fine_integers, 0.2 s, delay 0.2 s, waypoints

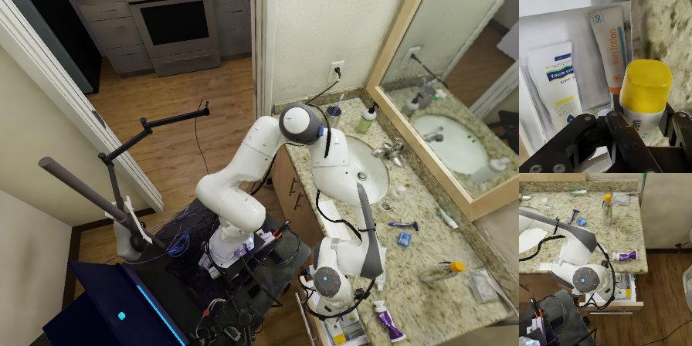R 482 81 20, 34 25 -91, 59 70 42, 36. Camera 296 -186 996, -35 39 -85, 74 67 0
48181,8059,2012,10094,26733,5364,3579

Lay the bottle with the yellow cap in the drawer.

46987,5728,118,9205,25761,4394,2
